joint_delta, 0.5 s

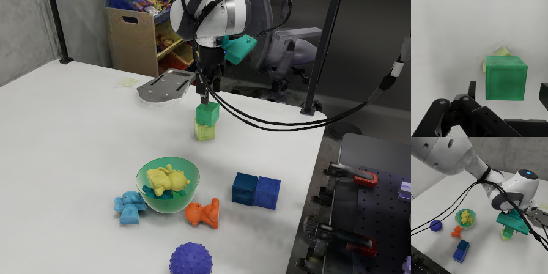R joints 1 47 -32 -101 36 139 -44, 581 -308 140, 2 -1 -100, 7 100 0, 76. Camera 259 519 640, 31 -75 -59, -93 -38 0

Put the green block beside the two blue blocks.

R489512509518488484522501
